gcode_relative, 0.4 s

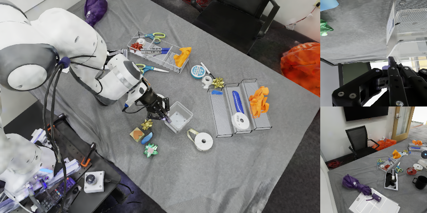R 481 -297 101, 0 -83 -56, 99 -6 10, 3. Camera 166 -514 985, 35 29 -89, 64 -77 0

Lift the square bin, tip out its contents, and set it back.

G91 G1 X0.0 Y0.0 Z0.0 A0.0 B0.0 C0.0 S2.9
